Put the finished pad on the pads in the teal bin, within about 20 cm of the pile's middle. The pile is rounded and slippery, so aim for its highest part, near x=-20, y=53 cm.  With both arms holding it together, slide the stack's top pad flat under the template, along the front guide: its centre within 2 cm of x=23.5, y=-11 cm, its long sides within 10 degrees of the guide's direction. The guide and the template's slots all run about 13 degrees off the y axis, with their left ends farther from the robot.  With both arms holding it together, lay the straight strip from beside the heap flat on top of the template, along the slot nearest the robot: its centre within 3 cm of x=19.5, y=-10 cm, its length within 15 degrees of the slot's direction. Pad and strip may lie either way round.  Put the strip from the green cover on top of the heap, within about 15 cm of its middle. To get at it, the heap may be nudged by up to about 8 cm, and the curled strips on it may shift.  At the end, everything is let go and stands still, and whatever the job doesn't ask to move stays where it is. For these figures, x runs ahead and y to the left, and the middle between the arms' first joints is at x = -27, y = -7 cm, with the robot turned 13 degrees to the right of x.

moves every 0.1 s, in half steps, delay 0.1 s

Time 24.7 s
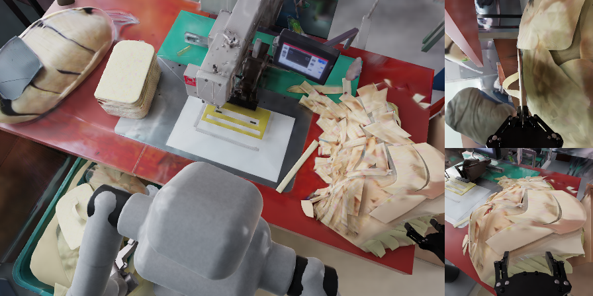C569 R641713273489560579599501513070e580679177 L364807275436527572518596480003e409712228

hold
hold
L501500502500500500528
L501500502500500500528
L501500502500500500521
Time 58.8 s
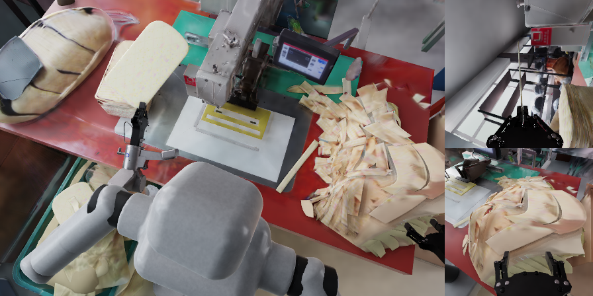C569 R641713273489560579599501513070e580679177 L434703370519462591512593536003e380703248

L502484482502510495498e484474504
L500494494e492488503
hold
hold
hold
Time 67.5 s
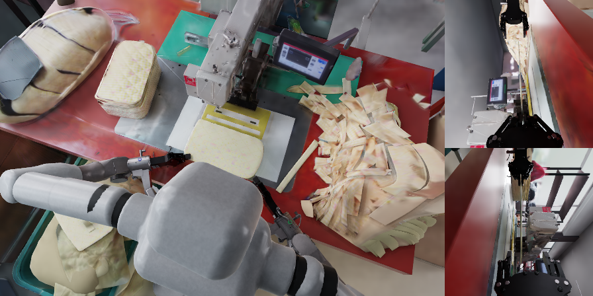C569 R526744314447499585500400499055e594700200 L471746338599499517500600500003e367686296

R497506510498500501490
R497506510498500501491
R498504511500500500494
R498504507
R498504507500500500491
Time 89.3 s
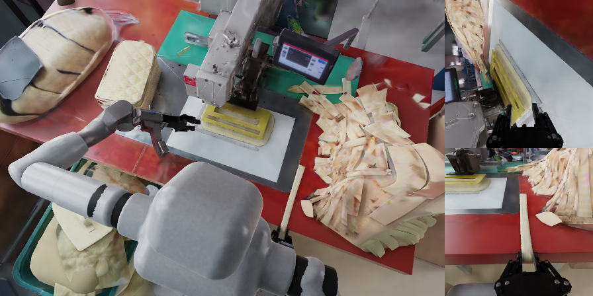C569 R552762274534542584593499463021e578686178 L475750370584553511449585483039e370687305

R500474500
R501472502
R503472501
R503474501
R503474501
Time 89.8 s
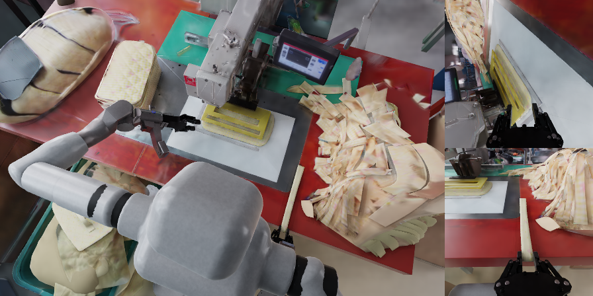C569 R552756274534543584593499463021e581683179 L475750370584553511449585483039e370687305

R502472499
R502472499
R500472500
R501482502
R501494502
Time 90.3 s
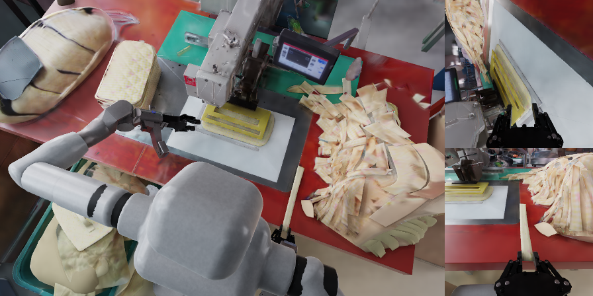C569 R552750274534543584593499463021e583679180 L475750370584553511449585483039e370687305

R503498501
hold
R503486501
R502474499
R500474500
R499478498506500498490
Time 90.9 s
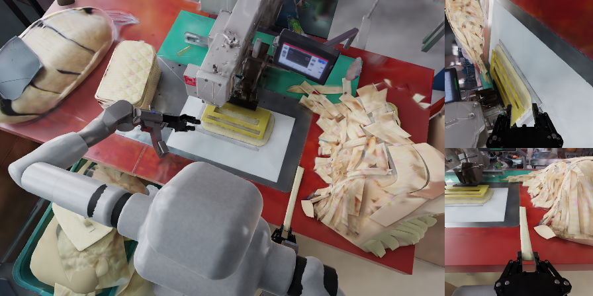C569 R552747274534542584593499463021e584678180 L475750370584553511449585483039e370687305

R502486499
R502496499
hold
hold
R500510496
R498520490
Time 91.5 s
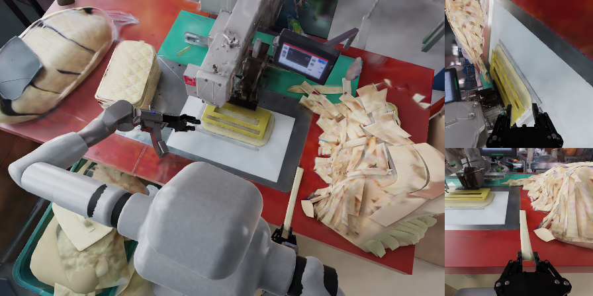C569 R552746274534540585593500463021e584677180 L475750370584553511449585483039e370687305

R497520492
R497520492498500501490
R497524491
R497520491
R497520492499500503490
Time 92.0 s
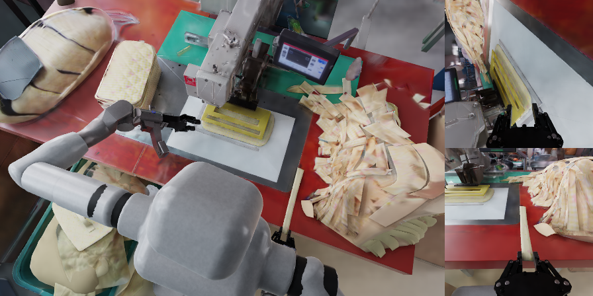C569 R551750272534540585593499463021e582679179 L475750370584553511449585483039e370687305

R497520492
R497520492
R496514495
R496514495
R498514494
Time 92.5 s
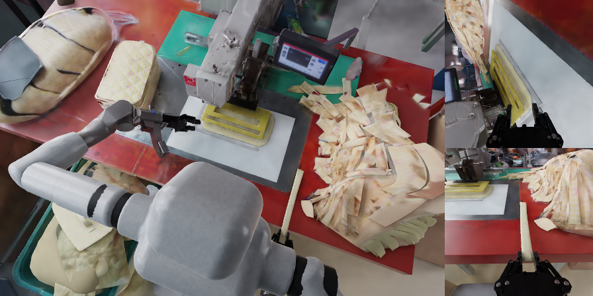C569 R551754271534541585593500463021e580680178 L475750370584553511449585483039e370687305

R498516494498500501490
R498514494
R496512495
R496510495
R497510497
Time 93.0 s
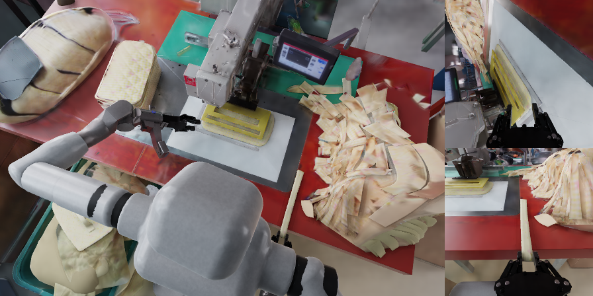C569 R550757269534542584593500463021e579682178 L475750370584553511449585483039e370687305

R499510496
R499510496
R496512495
R496512495
R497510497
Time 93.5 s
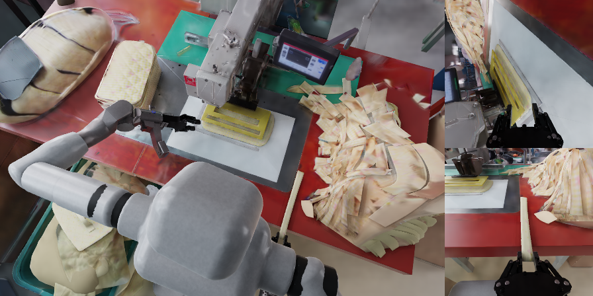C569 R550759268534541585593500463021e578683177 L475750370584553511449585483039e370687305

R497510499
R497510497
R499510496
R499512496
R498512494
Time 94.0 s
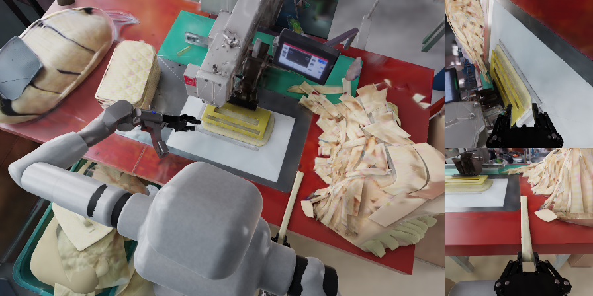C569 R550761268534541585593501463021e577684177 L475750370584553511449585483039e370687305

R498512494496500501516
R498510494496500501516
R499506496498500501511e492498495
hold
hold
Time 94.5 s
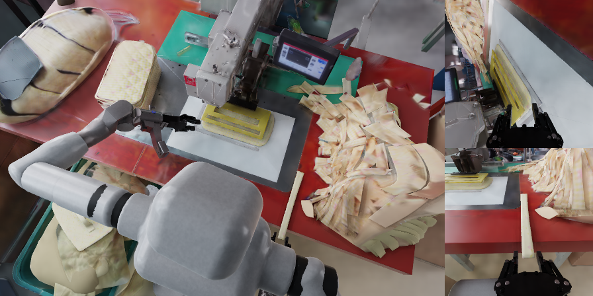C569 R550762268534542584593501463035e577684177 L475750370584553511449585483039e370687305

hold
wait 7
R503502508
R506502515
R510502522
R511500524500498500500
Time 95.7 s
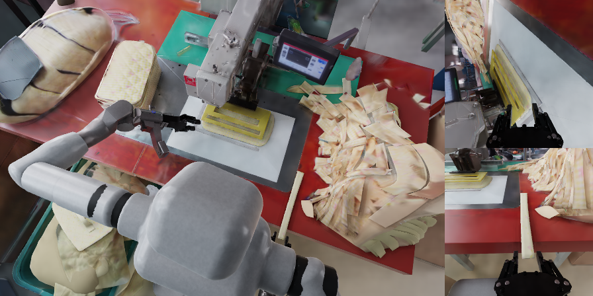C569 R550763269534543584593501463035e577684177 L475750370584553511449585483039e370687305

R511500524
R511500524
R507500514502500499474
R503498508502500499474
R501498504502500499483
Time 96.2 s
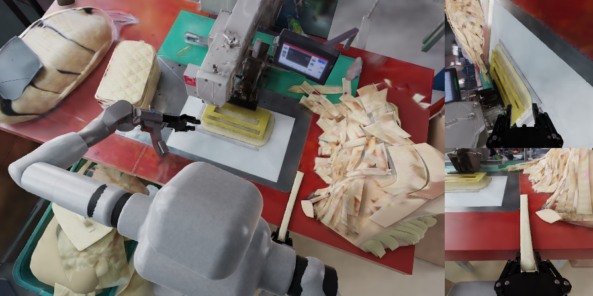C569 R552763273533543584593501463021e578685178 L475750370584553511449585483039e370687305

R501498504500500500489
R501500502500500500489
R501500502500500500489
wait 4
R500490500
R500480500
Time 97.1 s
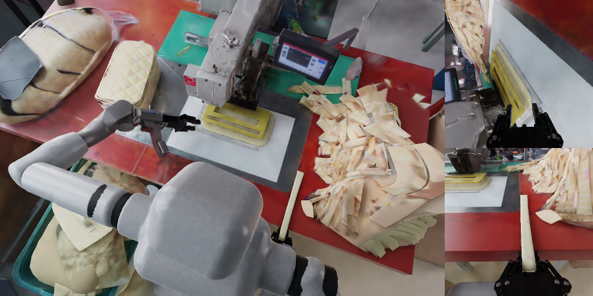C569 R552763273533543584593501464021e578685178 L475750370584553511449585483039e370687305

R500474500
R500476500
R499476498
R501476497
R501476497
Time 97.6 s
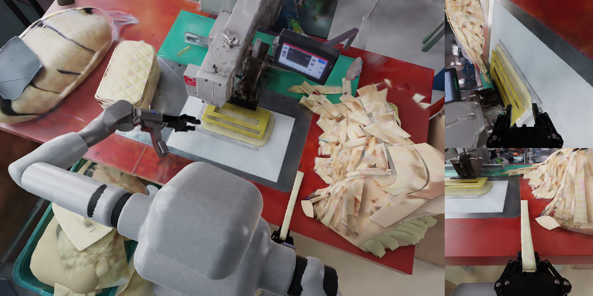C569 R552757274533543584593501464021e581682179 L475750370584553511449585483039e370687305

R501476497
R499476498
R500476500
R501486497
R501494497e511498507
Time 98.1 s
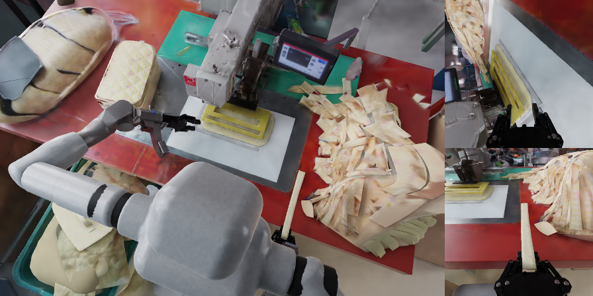C569 R552751274533542584593501464021e583679179 L475750370584553511449585483039e370687305

Re508502505
hold
hold
hold
R496500506502498499490e501504502
R483498523505490502490e510514509
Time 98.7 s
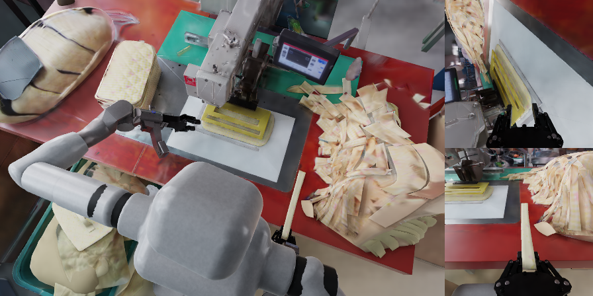C569 R552751274532542585593501464021e585680181 L475750370584553511449585483039e370687305

R467496549510478505490e521524522
R451492569514470508490e532534535
R441484582518462508490e541538547
R434476586519456506490e547534557
R435472584520452503490e550528565
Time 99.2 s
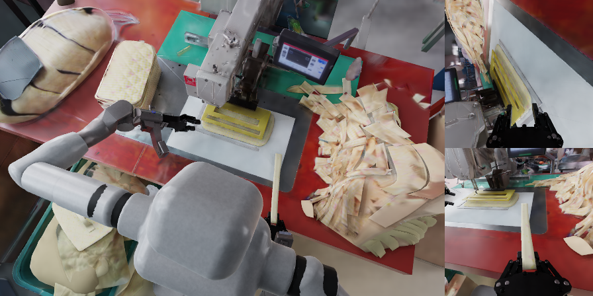C569 R540750288508535593599510488021e591685188 L475750370584553511449585483039e370687305

R437468577519450499490e551516569
R443468566518450496490e552504570
R453472552516450492490e548492567
R466476540513454489490e544480561
R480480531510462488490e536474551
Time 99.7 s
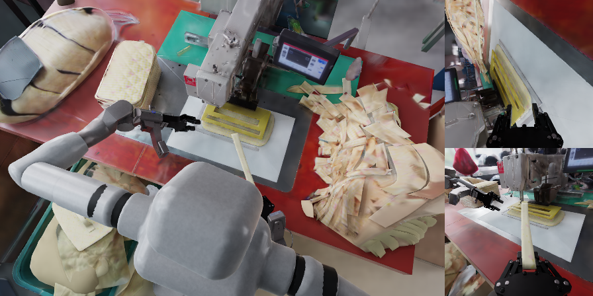C569 R525743303466523591594508534021e603687204 L475750370584553511449585483039e370687305

R489484523508468488490e528472541
R496488518505474490490e522472530
R503492514503482490490e514476520
R503494509504490492490e509484512
R501496504e504494505
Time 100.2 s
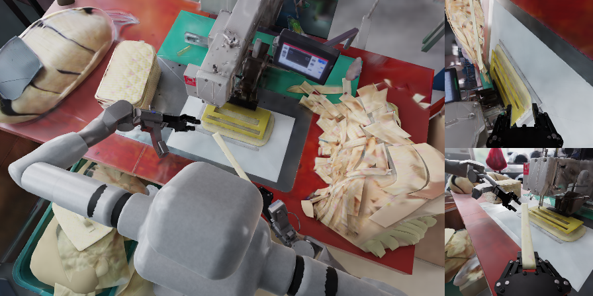C569 R522740308447523581583498555021e609681212 L475750370584553511449585483039e370687305

hold
hold
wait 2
R501502502e501498502
R503506508499496496490e501500504
R506514515497492492490e503500508
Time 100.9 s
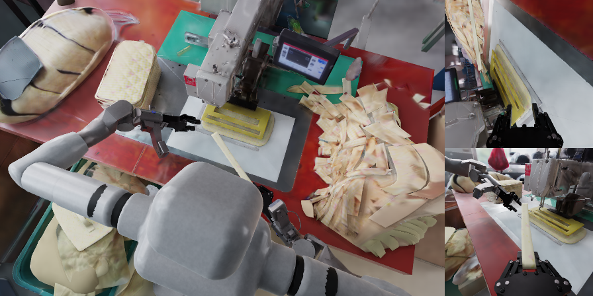C569 R522741308445524580582497557021e610680214 L475750370584553511449585483039e370687305

R512516526496490489490e504502511
R514518533495486487490e506502515
R519516540497484486490e507502519
R526514546496484484490e506500523
R531506548494484485490e509498524
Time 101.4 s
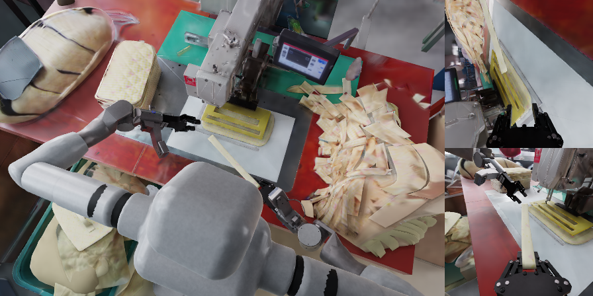C569 R525746315438535570573493568021e611680217 L475750370584553511449585483039e370687305

R534496551493486488490e509496524
R538486552491486488490e509494524
R537476548492486490490e508490523
R536468546493488492490e508488523
R534462539492490495490e508488521
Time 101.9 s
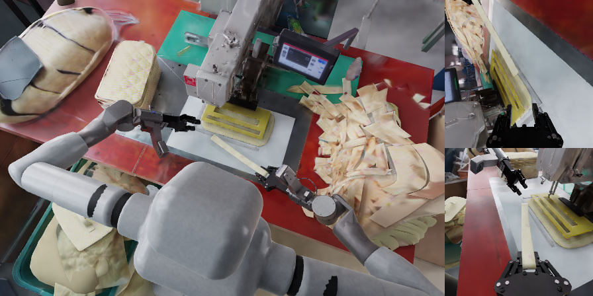C569 R532744324432547557562495578021e613678223 L475750370584553511449585483039e370687305

R530456534492490496490e506488517
R525456527495492498490e506488515
R521460522497494499490e504488511
R516468515497496499490e503490509
R510480511e502494506
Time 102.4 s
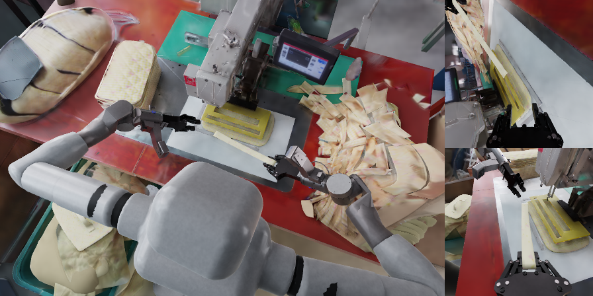C569 R537735329429551549556499583021e614676226 L475750370584553511449585483039e370687305

R507490506e501498504
hold
hold
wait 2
L508500497502500495500e501510497
L529498487506500483500e506534487
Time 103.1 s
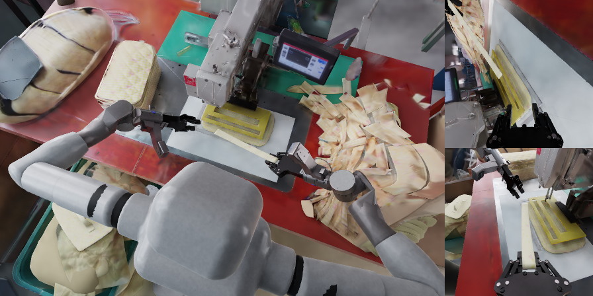C569 R538733330429552549556499583021e614675226 L475749370585551511450585485039e371690304

L550496475508500469500e513562472
L560492465511496460500e521582454
L550486462513490455500e526588433
L532484458512488457500e527582417
L511486462509486462500e527566413
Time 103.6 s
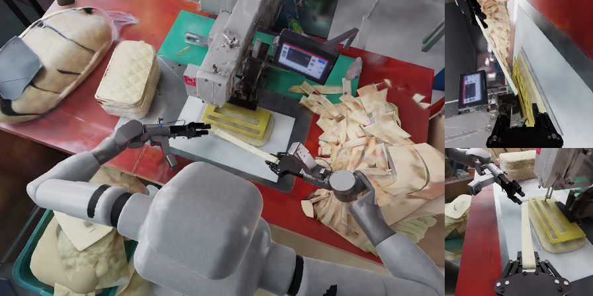C569 R538733330429552549556499583021e614675226 L487746362596518519482598495039e375704293

L497488469509486471500e524546421
L490496480505490483500e514526446
L493500492502494493500e506508476
hold
hold
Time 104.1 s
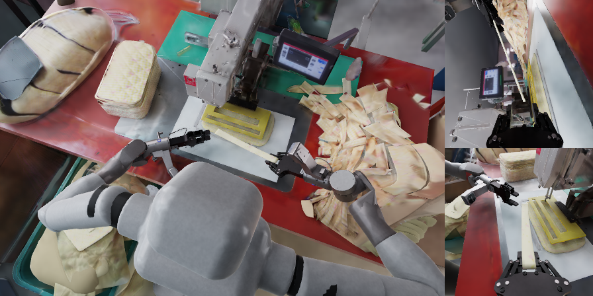C569 R538733330429552549556499583021e614675226 L487744358596504527496600499039e379713281

hold
hold
L510500503
L517502506
L520502508
L520504508
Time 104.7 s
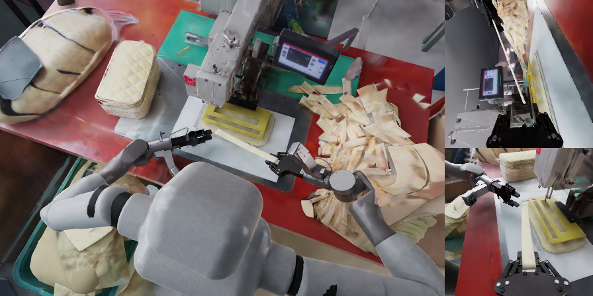C569 R538733330429552549556499583021e614675226 L489744359596503527497600499039e380714282

L513504506
L512504504
L513504506
L515502505
L508502504
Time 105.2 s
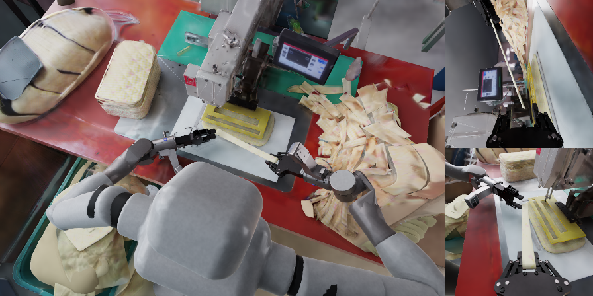C569 R538733330429552549556499583021e614675226 L493745360596503527497600499039e383717283

L508502504500502500489
L508502504500502500489
L510500505500500500493
L510502503
L507500502
